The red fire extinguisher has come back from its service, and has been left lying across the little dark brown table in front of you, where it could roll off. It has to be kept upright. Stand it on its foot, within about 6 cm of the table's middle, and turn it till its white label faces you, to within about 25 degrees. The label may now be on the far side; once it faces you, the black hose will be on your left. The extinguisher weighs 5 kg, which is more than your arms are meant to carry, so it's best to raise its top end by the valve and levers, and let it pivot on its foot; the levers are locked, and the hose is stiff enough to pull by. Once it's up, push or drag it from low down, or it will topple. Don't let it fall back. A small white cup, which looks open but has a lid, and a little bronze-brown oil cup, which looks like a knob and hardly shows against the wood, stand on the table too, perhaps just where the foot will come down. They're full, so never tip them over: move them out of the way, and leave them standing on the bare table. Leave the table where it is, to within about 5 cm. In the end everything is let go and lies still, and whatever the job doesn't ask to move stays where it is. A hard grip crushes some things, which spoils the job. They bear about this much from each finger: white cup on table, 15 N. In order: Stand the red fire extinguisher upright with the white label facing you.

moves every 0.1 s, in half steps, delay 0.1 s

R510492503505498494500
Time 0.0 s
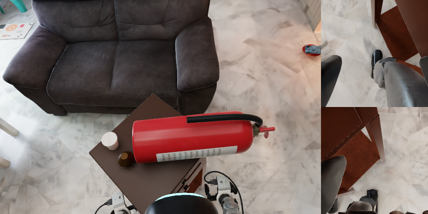C555 R546750316490571569599503511090e546678261 L445759294489589544595497530090e459674260

R518482504509494487500
R530450505519488474490
R535422509528484464490
R535380513536482459485
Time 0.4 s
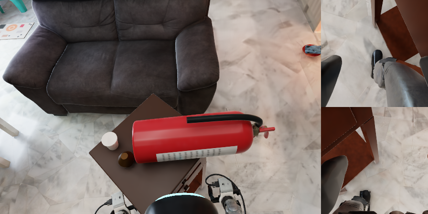C555 R550747314494568573599494515084e547678255 L445759294489589544595497530090e459674260

R533354513540480456490
R531338507536482455488
R529332509534484455492
R527332507531488453489
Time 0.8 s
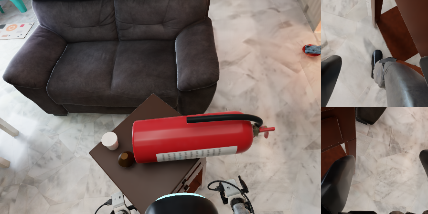C555 R558721314501552585590462522066e550674236 L445759294489589544595497530090e459674260

R526334504529488453492
R524338504527490450489
R524338506527492448492
R519348508527494448491
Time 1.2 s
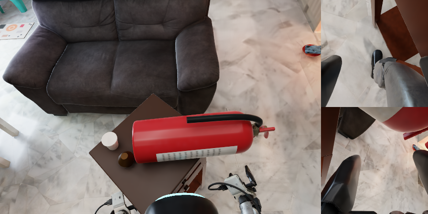C555 R561694315507536593573435520052e553670228 L445759294489589544595497530090e459674260

R513356511525494450494
R504370518524494454500
R502380524522494456500
R496400538520494458500
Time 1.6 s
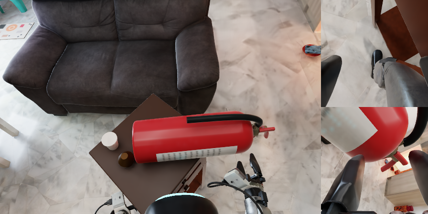C555 R561671319508520598552416513047e557669230 L445759294489589544595497530090e459674260

R494416546518494462500
R491438555513496465500
R490454561511496467500
R497474554504500474500e506512567
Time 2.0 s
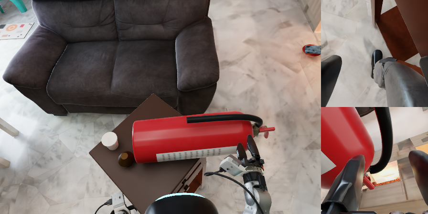C555 R558657330506507600532406505047e562672242 L445759294489589544595497530090e459674260

R502486542502502480500e499508550
R504494520499502488500
R505498507499502492500
R506498499
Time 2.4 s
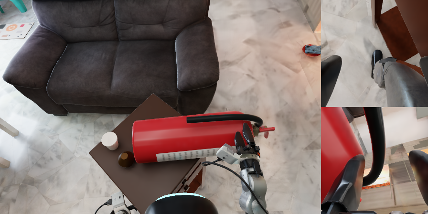C555 R557656335506507600525403505047e562673249 L445759294489589544595497530090e459674260

R506496499
R506496499
R506496499
R506496499
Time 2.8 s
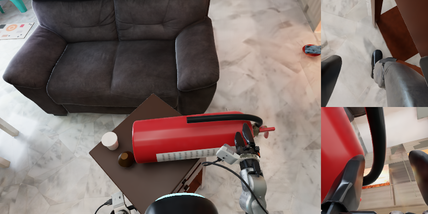C555 R557656335506507600524403505047e563673249 L445759294489589544595497530090e459674260

R506496499
R504496498
R502496500
hold
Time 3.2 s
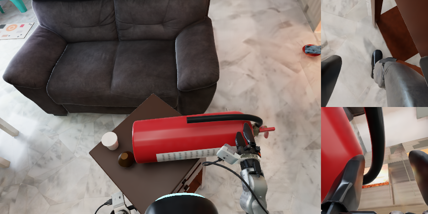C555 R558656335507507600524403505047e563673251 L445759294489589544595497530090e459674260

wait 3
R505502531496506500500
R509506557494512499500
R510516567490514499500
R509524557488510501500
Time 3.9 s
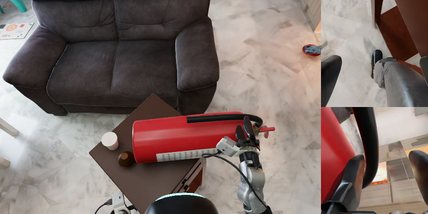C555 R559654341511506599524403504047e562673256 L445759294489589544595497530090e459674260

R506522547492504501500
R504518541
R499514528
R498506524
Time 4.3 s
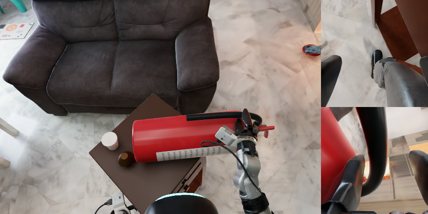C555 R561657350514511598524403507047e561672264 L445759294489589544595497530090e459674260

R498504522
R498502522
R498502518
R498498516
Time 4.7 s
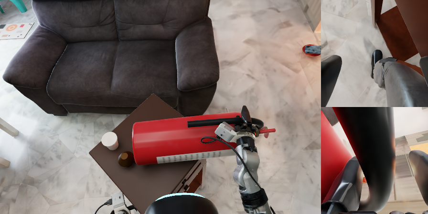C555 R561658353514511598524403507047e561672267 L445759294489589544595497530090e459674260

R499494514
R497494508500498500460
R498496504500498500460
R500486502506500499467
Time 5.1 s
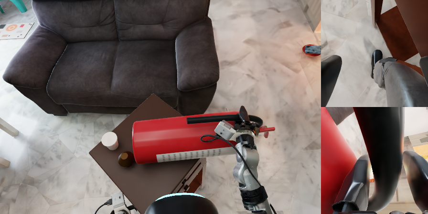C555 R561660354513515598525404511029e561671268 L445759294489589544595497530090e459674260

R502476504510502499476
R502476504510502499476
R502478504508502499476
R502474502508502499490
R502472502508500499490
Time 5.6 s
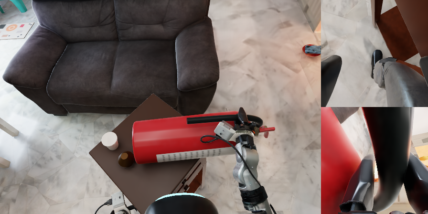C555 R560660354513516598525404512025e561671268 L445759294489589544595497530090e459674260

R502472502508500499490
R502472502508500499490
R504474502508500499490
R502474502508500499490
R502474502508500499490
R502474502508502499490
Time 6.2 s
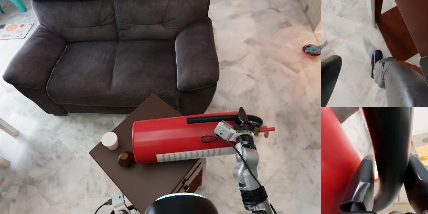C555 R560660354513516598525404513025e561671268 L445759294489589544595497530090e459674260

R502474502508502499490
R502476500508502499490
R502476500510500499490
R502478500510500497490
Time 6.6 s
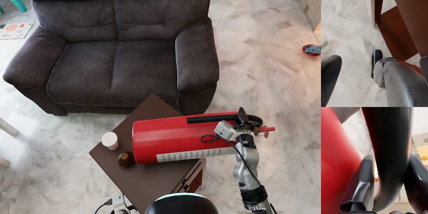C555 R560660354513517598525404514025e561671268 L445759294489589544595497530090e459674260

R502478500508500499490
R502478502508500499490
R502480502508500499490
R502480502508500499490
R502480502508500499490
R502480502508500499490
R502480502508500499490
R502480502508500499490
R502480502508500499490
R502480502508500499490
R502480502508500499490
R502480502508500499490
R520478506508500497490
R537476510510500497490
R561474510510502497490
R577476509510506499490
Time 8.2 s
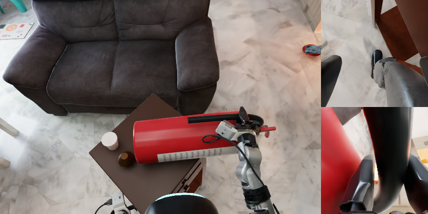C555 R563660355509517598524404514025e563670268 L445759294489589544595497530090e459674260

R588476506510508499490
R588476506510508501490
R586476506510506501490
R584476508510504501490
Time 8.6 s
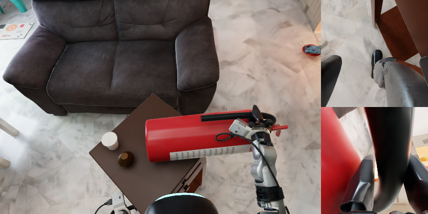C555 R575660356511517598523404514025e568667267 L445759294489589544595497530090e459674260

R584476508510504501490
R586476506508506503490
R588476504508506503490
R590476503508506503490
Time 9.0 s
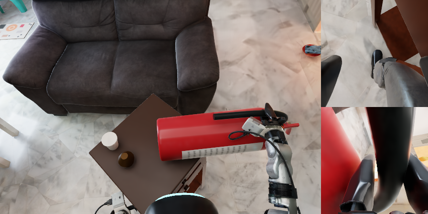C555 R585660357511516598522403513024e571664268 L445759294489589544595497530090e459674260

R500500500500500500490
R500500500500500500490
R481500492
R470502499
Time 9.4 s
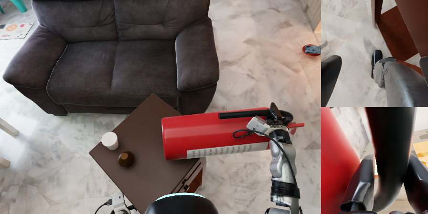C555 R587660357515514598522403511024e571664268 L445759294489589544595497530090e459674260

R460502498498494500490
R462502500498490500490
R466502503498488500490
R471502505500486500490
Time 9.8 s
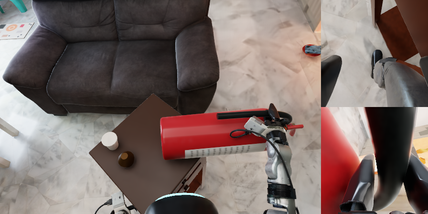C555 R586660357518514597523403510025e571664268 L445759294489589544595497530090e459674260

R474502503498488500490
R474502503498488500490
R514492505500490500490
R554482505502492500490
R574478505502498502490
R592476501506510503490
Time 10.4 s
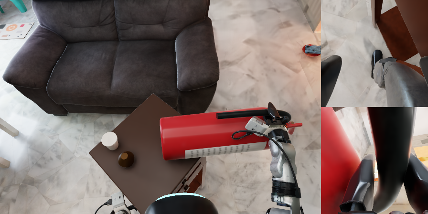C555 R585660358506516599520403515025e573662269 L445759294489589544595497530090e459674260

R609476496506520505490
R615476495508522503490
R611474493508522503490
R603476492508520505490
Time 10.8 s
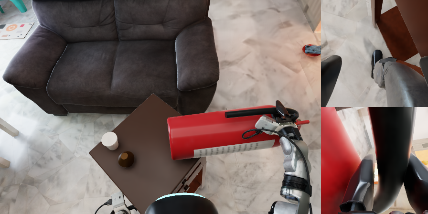C555 R593660360507517598520403515025e575658271 L445759294489589544595497530090e459674260

R569480489506516503490
R537484488506514503490
R519484488506512503490
R515486491506510503490
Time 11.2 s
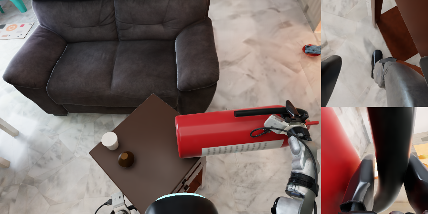C555 R600660359512515598521403513025e576655273 L445759294489589544595497530090e459674260

R515486493506508503490
R515486495504506502490
R515486495504504502490
R515486495504504502490
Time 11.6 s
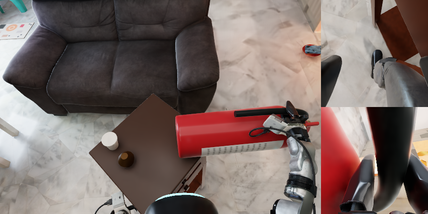C555 R600660359514515598522403512025e576656272 L445759294489589544595497530090e459674260

R515486495504504502490
R515486495504504502490
R515486495504504502490
R515486495
R512488497
R512488497
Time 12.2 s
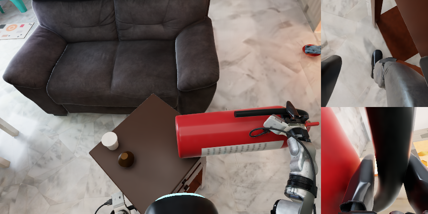C555 R600660358513515598522403512025e576656271 L445759294489589544595497530090e459674260

R512488499
R512488499
R512490499
R510490499
R510490499
R510490499
R512490499
R512490499
R512490499
R502470502506504497490
R491452507507504493490
R483436506509504489490
R473420505514500483490
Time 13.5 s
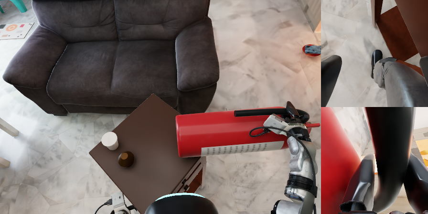C555 R600659358515519597521403515025e576656271 L445759294489589544595497530090e459674260

R463410505516498481490
R459408504514498479490
R457408504514498477490
R456410502512500477490
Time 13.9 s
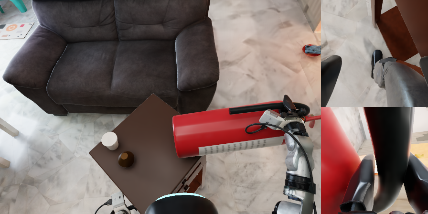C555 R594650359515515598513402513025e576656271 L445759294489589544595497530090e459674260

R453410504512500477490
R449410503512500475490
R447412503514498475490
R445414503514500475490
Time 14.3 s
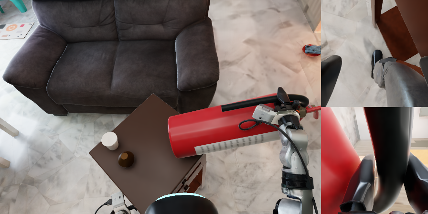C555 R585638359513512598499401512025e577654273 L445759294489589544595497530090e459674260

R445420503514500477490
R445424503512502477490
R442428502512500477490
R442432500512502477490
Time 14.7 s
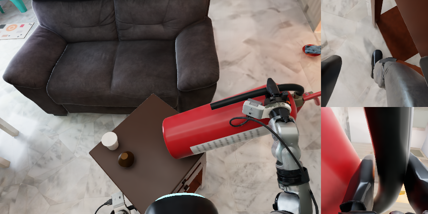C555 R574628360510508599485402510025e576650277 L445759294489589544595497530090e459674260

R442436500512502479490
R442438500512504479490
R440442500512504479490
R442444498512504479490
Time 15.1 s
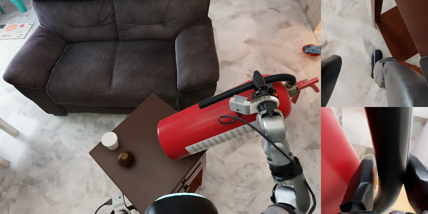C555 R564620360507505600473404507025e575647281 L445759294489589544595497530090e459674260

R440446498514504481490
R438450498514504481490
R436452498514504481490
R434454498514504481490
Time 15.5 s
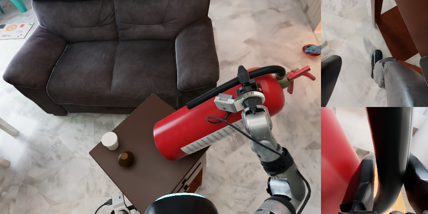C555 R551612359504502600458409503025e571643287 L445759294489589544595497530090e459674260

R434458498514504481490
R432460497514504481490
R430462495514504481490
R426464495514504481490
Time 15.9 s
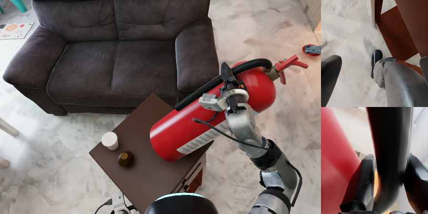C555 R538607358501499600448415500025e566639293 L445759294489589544595497530090e459674260

R424468493514504481490
R425472491514504481490
R425476491512506481490
R423478489512506481490
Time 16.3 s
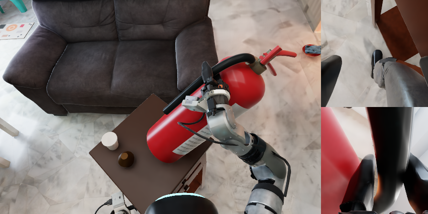C555 R526604356498495600437422495025e559636297 L445759294489589544595497530090e459674260

R419482488512506479490
R419486488512508479490
R419490488512510481490
R421494486512510481490
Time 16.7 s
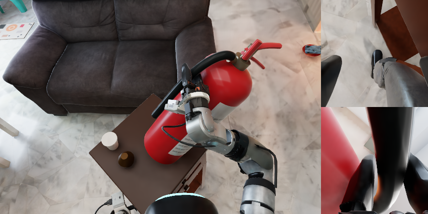C555 R512601354496491600428431491025e551632301 L445759294489589544595497530090e459674260

R421498486510512481490
R421500486510514479490
R419504486508514479490
R421506486510516479490
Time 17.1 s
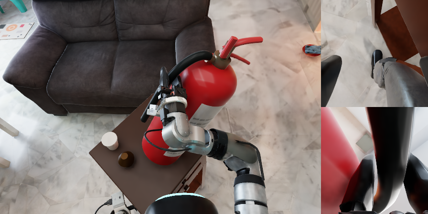C555 R498601351495489599420441489025e541629302 L445759294489589544595497530090e459674260

R425508489510516481490
R429510489510516481490
R437512490510514483490e435478486
R439512490510514483490e439478484
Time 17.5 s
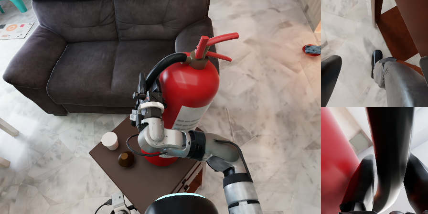C555 R486602350494487599414451489025e531627302 L445759294489589544595497530090e459674260

R442514492511512485490
R443514490511512485490
R453514491511512487490
R461514492511514487490
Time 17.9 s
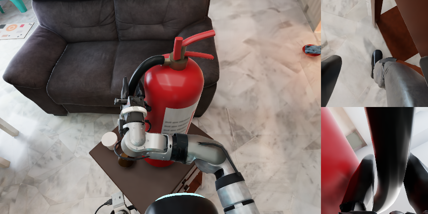C555 R475604348492486599409460487025e523624299 L445759294489589544595497530090e459674260

R465512493513514489490
R467512493513514489490e454494476
R471512493513514489490e456494474
R476512494513514491490
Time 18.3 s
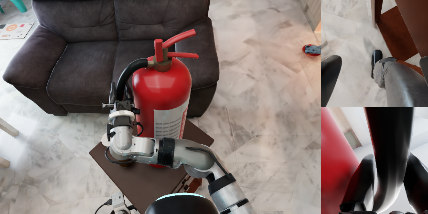C555 R466607348489486598406468485025e516623296 L445759294489589544595497530090e459674260

R482510494513514493490
R486508497515516493490
R486508497515516493490
R486510497515514491490
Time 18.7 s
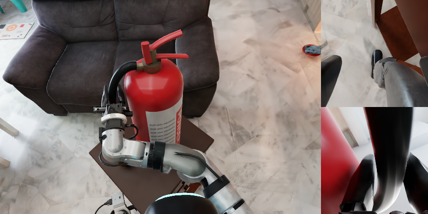C555 R461609347489486598405472485025e511623292 L445759294489589544595497530090e459674260

R490512495513514493490
R492510495513516493490
R500508496513516495490
R504506496512516497490
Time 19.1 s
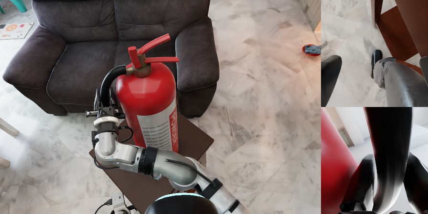C555 R455610346486486598404476483025e506623288 L445759294489589544595497530090e459674260

R512504499514516497490
R514504499514516497490
R516504500512514497490
R516504498512514497490
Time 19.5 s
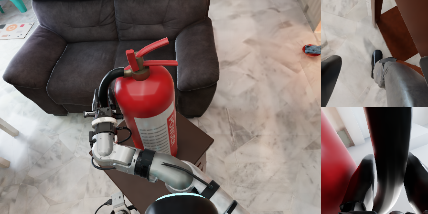C555 R455610346487485598404476484025e505623287 L445759294489589544595497530090e459674260

R516504500512514497490
R518504500514516497490
R514504499510512497490
R516502502510512499490
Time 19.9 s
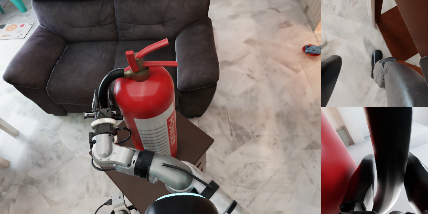C555 R455610345488484598404476484025e504624286 L445759294489589544595497530090e459674260

R516502502510512499490
R518504504510514499490
R514502503506510499490
R516502506506510499490
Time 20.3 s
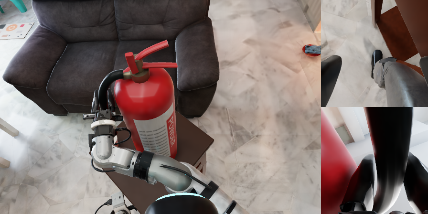C555 R455610345489482598404477485025e504624286 L445759294489589544595497530090e459674260

R516502506504510498490
R516502506504510498490
R514502505504510498514
R516502506504510498510
R514506505502508498508
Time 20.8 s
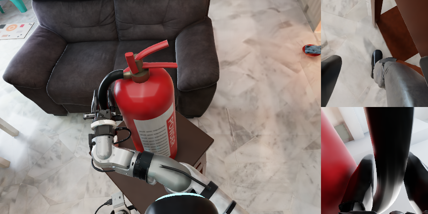C555 R455607345488475596404477482033e504624286 L445759294489589544595497530090e459674260

R514528505490510497500
R513526507490510499500
R511524507490508499500
R503532494490504499500
